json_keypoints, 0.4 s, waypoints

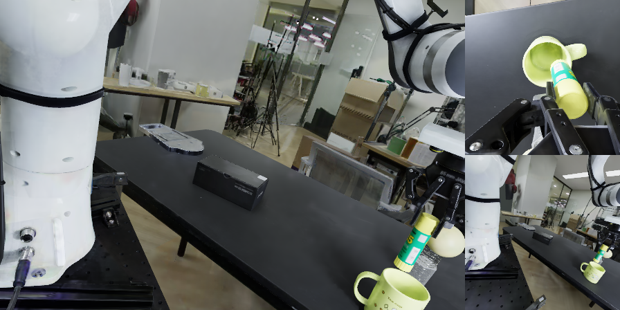R 570 -270 219, -2 -1 -100, -21 98 -1, 32. Camera -47 -442 430, 59 73 -34, 81 -52 27
{"arm": {"points": [572.1, -268.4, 339.2, 575.3, -295.3, 219.5, 564.5, -244.8, 219.0]}}

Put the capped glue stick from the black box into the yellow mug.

{"arm": {"points": [578.3, -288.7, 336.2, 580.3, -298.2, 216.1, 575.9, -278.6, 216.2]}}
